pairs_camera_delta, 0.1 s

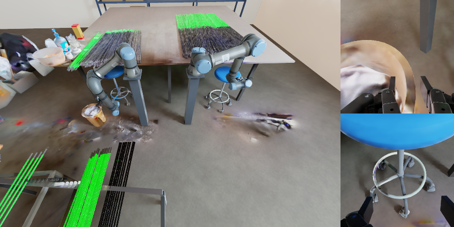R 755 -310 1622, -1 -7 100, 100 -1 1, 88. L -937 -124 1786, -67 5 74, 63 -49 60, 35. Camera 759, 0 -65 -76

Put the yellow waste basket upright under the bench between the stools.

R: position x=+0 y=+0 z=+0 | L: position x=-9 y=+9 z=+23 rotation rx=+0.1 ry=+0.2 rz=-0.1 grip=+1
